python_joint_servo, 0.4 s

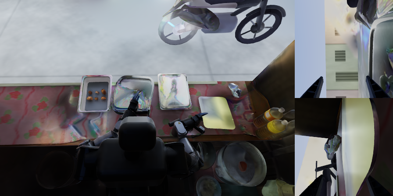R joints -4 -34 16 -91 52 80 91, 366 -552 61, 41 -90 -16, -23 7 -97, 60. L joints -24 23 -50 -115 132 -44 -69, 481 -23 214, 93 -38 1, 1 0 -100, 60. Camera -139 -49 1292, 48 -3 -88, -3 -100 2
right.servo_j([-0.063, -0.601, 0.281, -1.592, 0.913, 1.396, 1.594])
right.gripper.move(0.060)
left.servo_j([-0.422, 0.398, -0.867, -2.005, 2.302, -0.770, -1.203])
left.gripper.move(0.060)

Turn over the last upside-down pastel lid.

right.servo_j([-0.096, -0.621, 0.260, -1.519, 0.888, 1.353, 1.614])
right.gripper.move(0.018)
